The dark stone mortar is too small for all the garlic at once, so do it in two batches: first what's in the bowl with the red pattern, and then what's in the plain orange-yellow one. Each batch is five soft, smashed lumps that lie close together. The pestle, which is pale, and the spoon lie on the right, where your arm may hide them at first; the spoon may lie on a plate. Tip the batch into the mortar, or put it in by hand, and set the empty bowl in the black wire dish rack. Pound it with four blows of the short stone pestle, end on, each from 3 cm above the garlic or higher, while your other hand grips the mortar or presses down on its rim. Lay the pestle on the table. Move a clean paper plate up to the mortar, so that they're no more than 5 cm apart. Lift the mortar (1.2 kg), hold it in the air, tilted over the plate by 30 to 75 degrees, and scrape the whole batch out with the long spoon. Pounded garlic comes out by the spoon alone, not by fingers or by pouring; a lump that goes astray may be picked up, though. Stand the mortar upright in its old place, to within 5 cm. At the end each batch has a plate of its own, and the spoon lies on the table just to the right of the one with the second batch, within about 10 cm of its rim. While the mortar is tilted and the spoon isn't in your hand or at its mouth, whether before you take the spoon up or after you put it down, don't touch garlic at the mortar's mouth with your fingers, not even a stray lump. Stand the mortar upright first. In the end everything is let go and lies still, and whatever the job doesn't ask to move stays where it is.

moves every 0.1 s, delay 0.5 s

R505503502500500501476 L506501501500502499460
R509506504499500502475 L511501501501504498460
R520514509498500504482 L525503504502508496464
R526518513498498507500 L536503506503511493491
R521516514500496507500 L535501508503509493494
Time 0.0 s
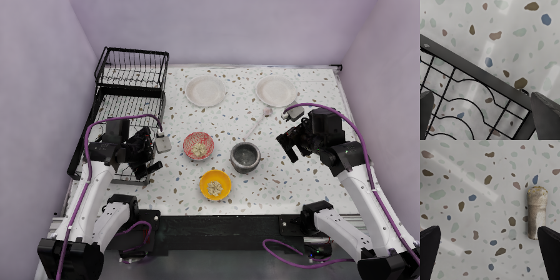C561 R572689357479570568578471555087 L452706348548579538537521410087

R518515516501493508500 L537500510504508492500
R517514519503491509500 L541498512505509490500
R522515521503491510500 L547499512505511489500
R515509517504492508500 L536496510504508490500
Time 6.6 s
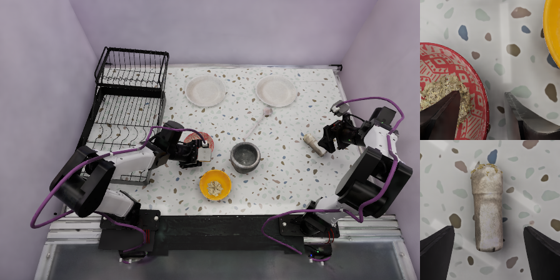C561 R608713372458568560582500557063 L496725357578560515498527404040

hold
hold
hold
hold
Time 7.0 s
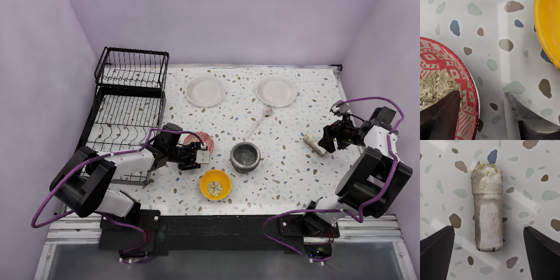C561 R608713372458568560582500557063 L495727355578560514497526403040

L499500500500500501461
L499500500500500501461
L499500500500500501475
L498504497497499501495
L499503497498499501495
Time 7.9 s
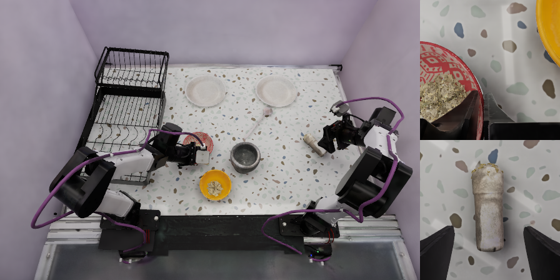C561 R608713372458568560582500557063 L495726356579559515496529404007

L499464498
L501445501
L505429507503500498495
L511423508504498498495
L514426503503497498495
L520438494499493501495
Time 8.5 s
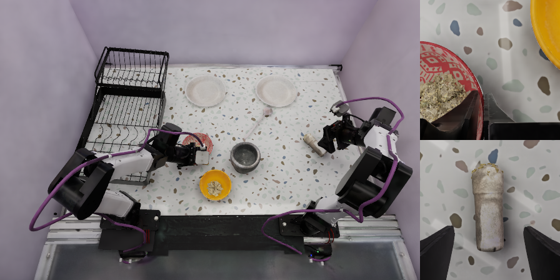C561 R608713372458568560582500557063 L494726353577562512496524403007

L525446488497490502495
L531456486496486503495
L534463488496481503495
L531471495497481503495
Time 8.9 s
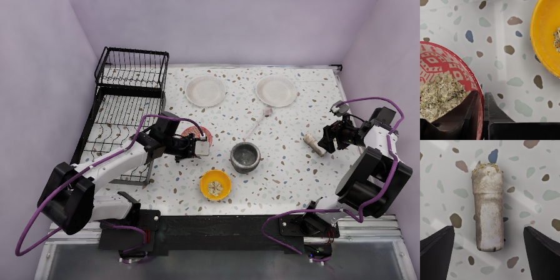C561 R608713372458568560582500557063 L495707354578562513497524403007

L533478496496478503495
L535479497496476502495
L536477498498477501495
L541477495498478499495
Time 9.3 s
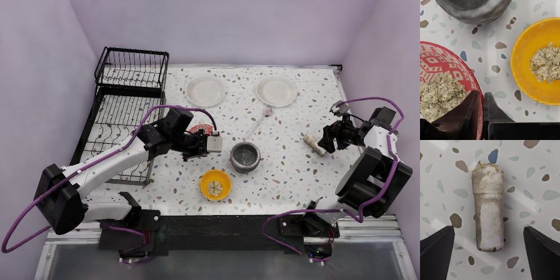C561 R608713372458568560582500557063 L503698347574566511499518402007

L542477495498476499495
L539479496498477499495
L541480493498477499495
L539481493498478499495
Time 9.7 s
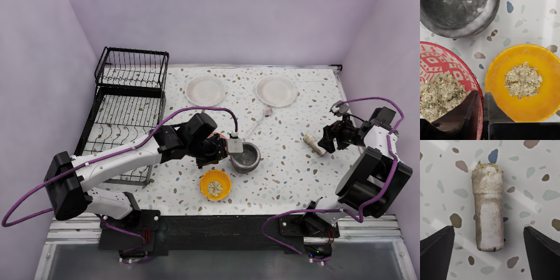C561 R608713372458568560582500557063 L512697340565575514511509401007

L538481493498479499495
L529481498500483497495
L523482500501484497495
L519482501502486497495
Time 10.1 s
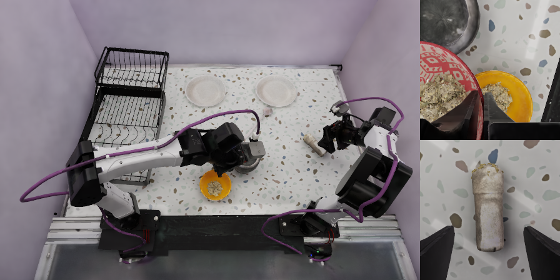C561 R608713372458568560582500557063 L523697334557580518525504403007

L522481501502487497495
L523482500502489496495
L520483500502491496495
L517483502503491496495
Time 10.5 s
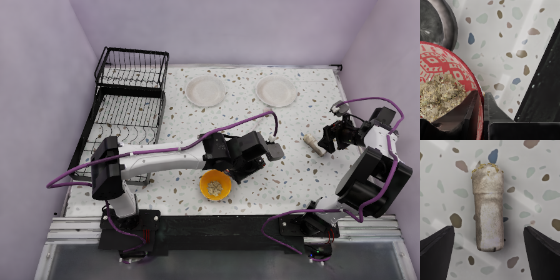C561 R608713372458568560582500557063 L532697329551584520538499407007

L516482503504492496495
L517482503504493496495
L517482502504493496495
L515483503504494496495
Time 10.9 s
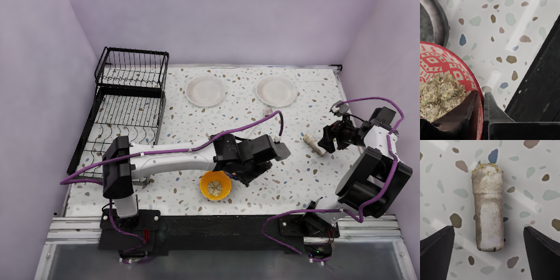C561 R608713372458568560582500557063 L536697327546586522547497412007

L512483505505495496495
L509483506505496495495
L509482507506496495495
L510482507506497494495
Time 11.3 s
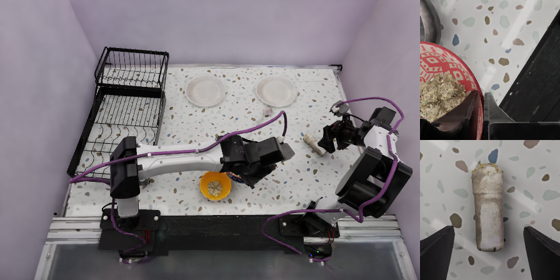C561 R608713372458568560582500557063 L538697326544587522550497413007

L510482507506497494495
L509484506505497495495
L507488505504498496495
L504493504502499497495
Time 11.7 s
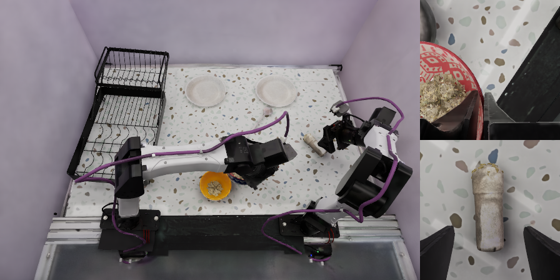C561 R608713372458568560582500557063 L539697325543588522552496415007

L502498502
hold
hold
hold
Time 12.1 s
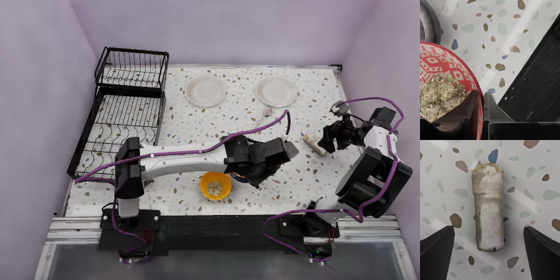C561 R608713372458568560582500557063 L541694326545586526554498416007

hold
hold
hold
hold
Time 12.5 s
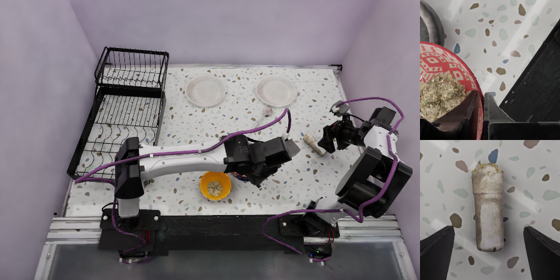C561 R608713372458568560582500557063 L541693327546585528554498416007

hold
L500501500498499501495
L501500501496497501495
L505500503490493501495
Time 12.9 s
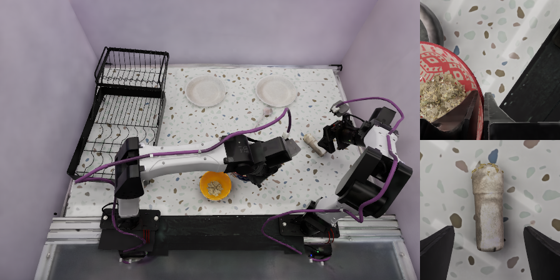C561 R608713372458568560582500557063 L542693327546584528554498416007

L509500505484489502495
L511502509479486503495
L509506510476484504495
L505508507474483505495
L503507504473483505495
L503506504473483503495
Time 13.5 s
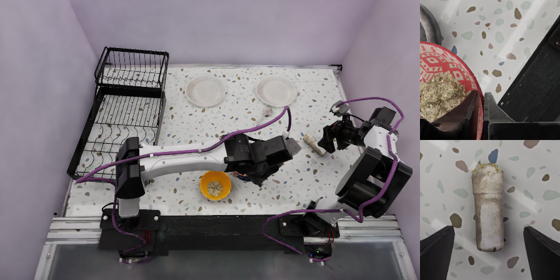C561 R608713372458568560582500557063 L544691327547584526557493418007

L502505505473483502495
L501505507472483501495
L502504509472483500495
L503504509472483498495
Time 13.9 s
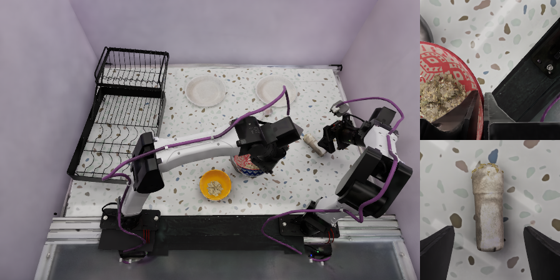C561 R608713372458568560582500557063 L549691333544588518568480430007

L503503508472483498495
L502502507471484496495
L502500508471484494495
L501500509470485492495
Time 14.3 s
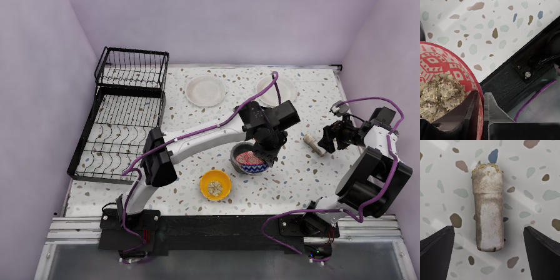C561 R608713372458568560582500557063 L551691338543590508578467448007

L500502510470485490495
L499503509470486489495
L499497508472487487495
L500485506474489484495
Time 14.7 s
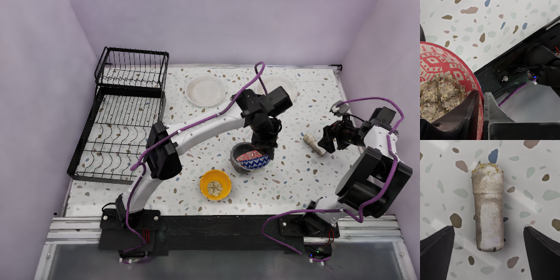C561 R608713372458568560582500557063 L552692344546589497584455470007

L499481505476490483495
L498479503477492482495
L498479503478492481495
L497478503479493481495
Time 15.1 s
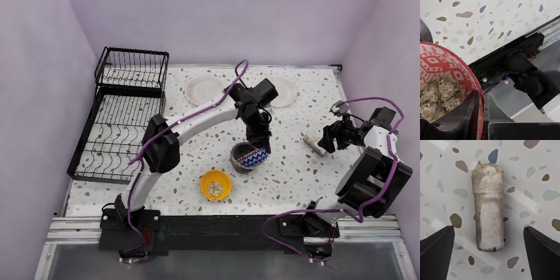C561 R608713372458568560582500557063 L551697351553584487584446496007

L497478504480494480495
L496477504480495480495
L495477504480495479495
L494478505482495480495
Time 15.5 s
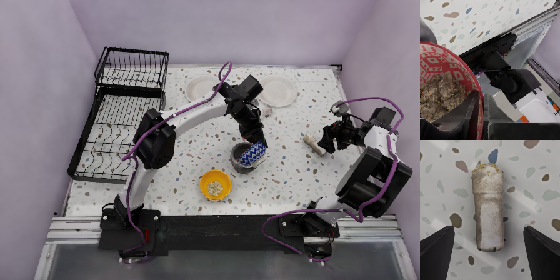C561 R608713372458568560582500557063 L549698356563575480577439518007

L494479505484496481495
L494480504487497482495
L494481504488498484495
L494482504489498484495
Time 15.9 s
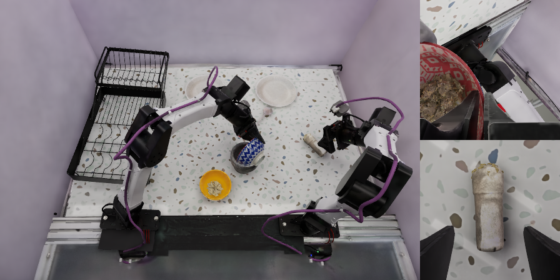C561 R608713372458568560582500557063 L547698359574563476567434535007

L494483505490499485495
L494483504492499487495
L495483502495500490495
L496484501497501492495
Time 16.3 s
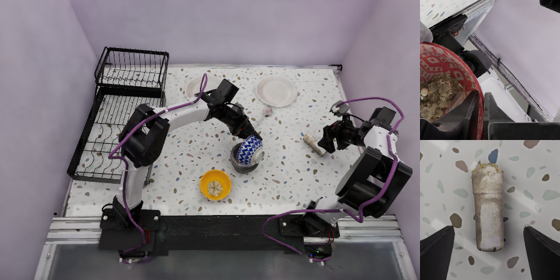C561 R608713372458568560582500557063 L545697361583549474555432549007

L496485500498502493495
L495486499498502495495
L494489497497502496495
L494490497497502496495
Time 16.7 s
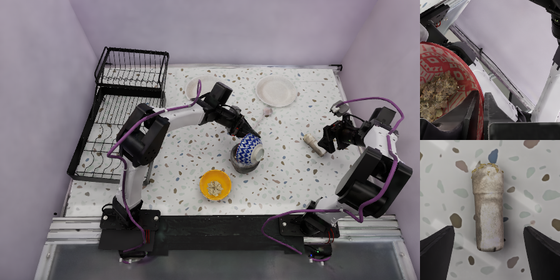C561 R608713372458568560582500557063 L544697363588539474546432557007

L494490496497502497495
L495491495497502497495
L497492494498503498495
L499494494498502499495
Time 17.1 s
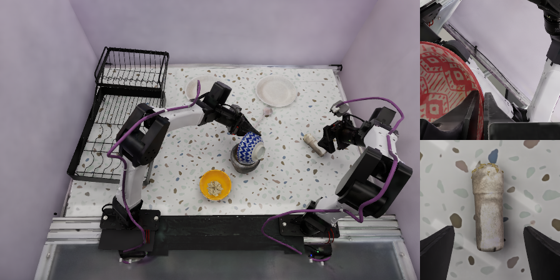C561 R608713372458568560582500557063 L545695364590537475544430557007

L500498496
L500501498
L500502499
L501502499
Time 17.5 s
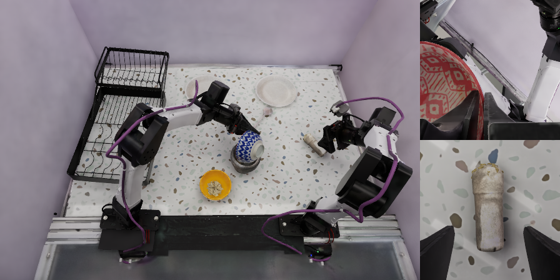C561 R608713372458568560582500557063 L543694364591534475542430557007

L501502499
L500502499
L501502499
L501502499
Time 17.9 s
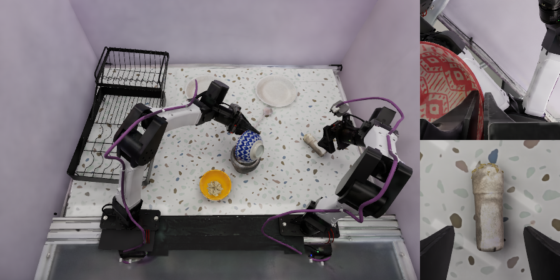C561 R608713372458568560582500557063 L543692363591533473542430557007

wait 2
L501497500502501502495
L503492498503501503495
L503481497508503506495
L504469498514504508495
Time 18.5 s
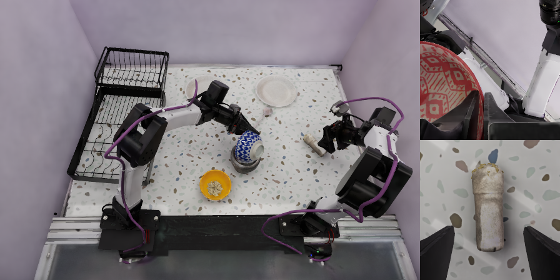C561 R608713372458568560582500557063 L543693363590533473543431558007

L497464499520506511495
L486467499523506515495
L469482503523505518495
L456496506523505521495
L461507504517504518495
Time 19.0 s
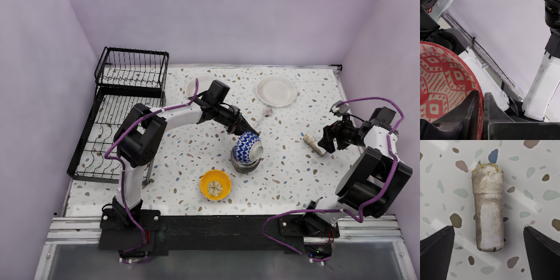C561 R608713372458568560582500557063 L543692362588537471547434558006

L456511510517503517495
L454510513518503516495
L458506513518503514495
L456501516521503513495
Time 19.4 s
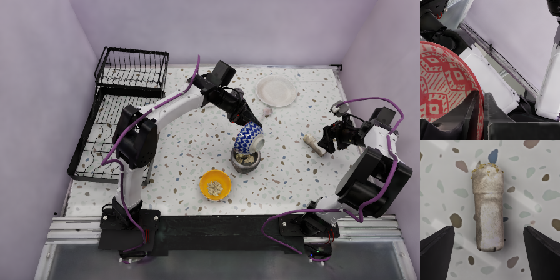C561 R608713372458568560582500557063 L541679363583550475556428541006

L453501517522504513495
L458502516520504512495
L455504518521504513495
L453506519521504514495
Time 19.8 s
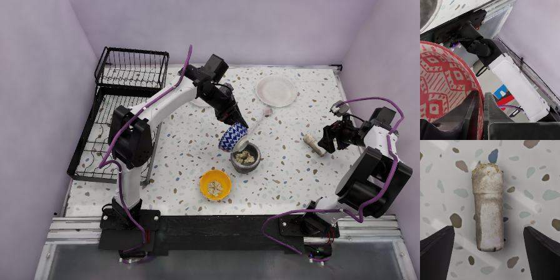C561 R608713372458568560582500557063 L530681364573565480568433531006

L457507517519504514495
L454509517520504515495
L451513516520504516495
L455515515517504516495
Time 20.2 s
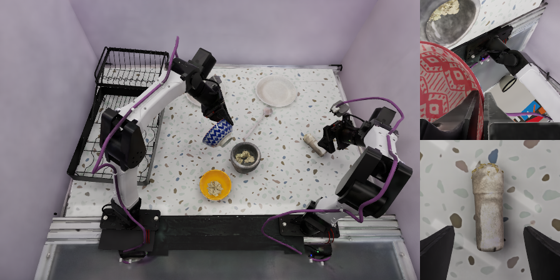C561 R608713372458568560582500557063 L518681368566574489574436519006

L451516517517503517495
L450516519519503518495
L454518517517503517495
L452516520519503517495
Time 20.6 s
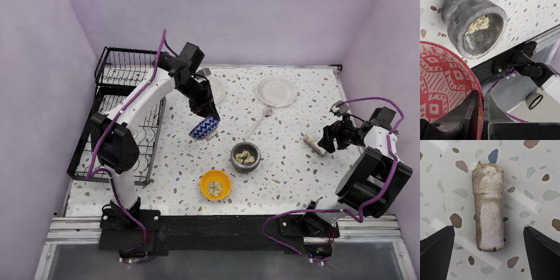C561 R608713372458568560582500557063 L507680372560580502580440506006

L451513524521504517495
L455513524519504516495
L452513526520504517495
L451513527521504518495
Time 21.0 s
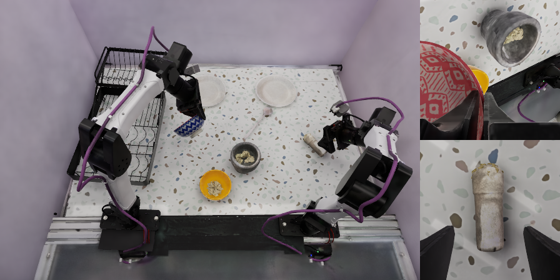C561 R608713372458568560582500557063 L495682374550585512586450497006

L455513525519503517495
L452511527521503517495
L451509529522504518495
L454509529520503517495
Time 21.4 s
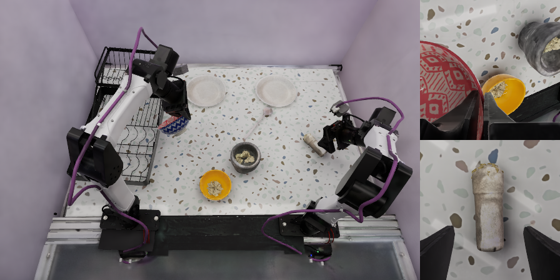C561 R608713372458568560582500557063 L483684377542588524591460489006

L452508530521503518495
L451508532522503519495
L454509529520503518495
L452508530521503519495
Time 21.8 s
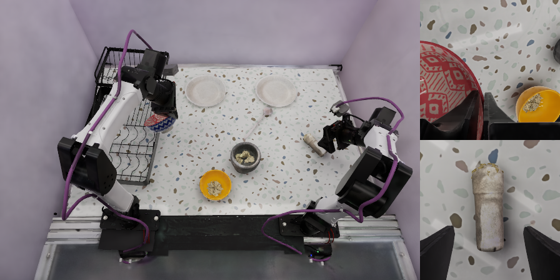C561 R608713372458568560582500557063 L472687380533587536594472482006

L450507533523503519495
L453506531522502518495
L451506533522502519495
L451505535523502519495
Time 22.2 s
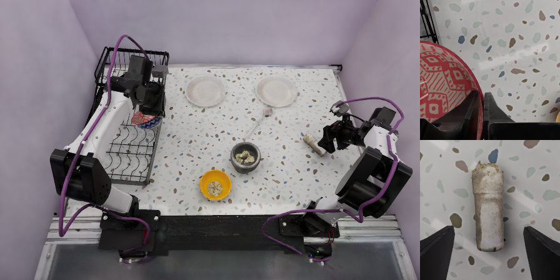C561 R608713372458568560582500557063 L460690383526584548596484476006

L456504534521502518495
L457509536520502517495
L460510540520502517495
L467507536518502514495
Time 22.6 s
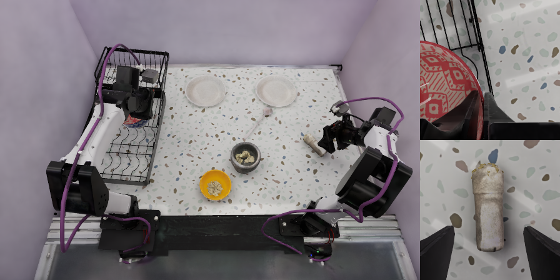C561 R608713372458568560582500557063 L449694386519579559596498473006

L473512537515502512495
L479518539513502511495
L483518535510501509495
L486522530508500508495
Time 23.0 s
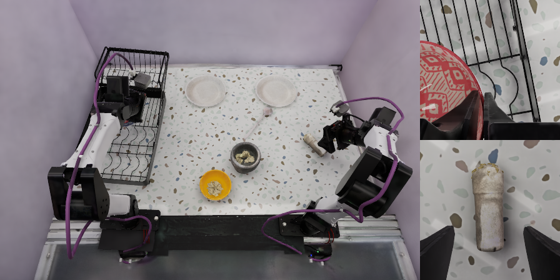C561 R608713372458568560582500557063 L437699391511571570595513472006

L488518526507499507495
L489516526508499507495
L490515523506499507495
L491514518506499507495
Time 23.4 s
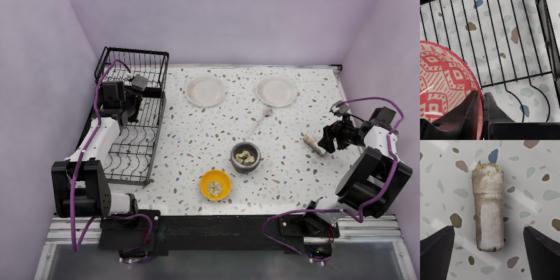C561 R608713372458568560582500557063 L433704396509565575594519471006

L492511515506499507495
L493510513506499507495
L493511513505499507495
L493511513504498507495
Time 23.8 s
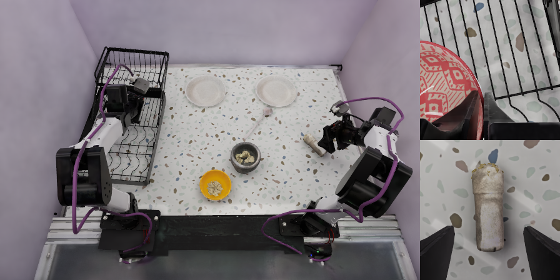C561 R608713372458568560582500557063 L432710400509564576594520471006

L494512512504498507495
L494512511504498507495
L492509510504498507495
L491506511503497506495
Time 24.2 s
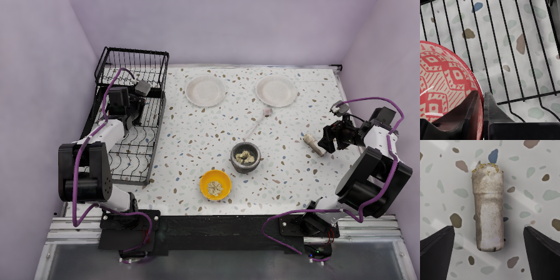C561 R608713372458568560582500557063 L432714401509563577594521471006

L490504511504497506495
L490503512504497506495
L490503512504497506495
L490504511503497506495
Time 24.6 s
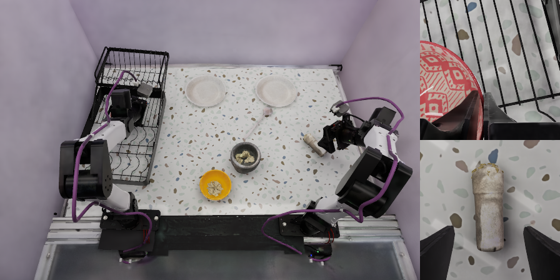C561 R608713372458568560582500557063 L434716401510563577593521470006

L491503509502497506495
L493500507503498505495
L496496505503499504495
L498496503502500502495
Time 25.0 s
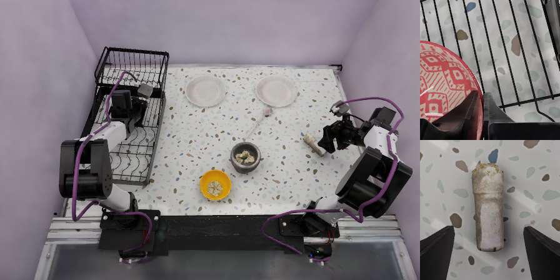C561 R608713372458568560582500557063 L434717401510562578593521471006

hold
hold
hold
hold
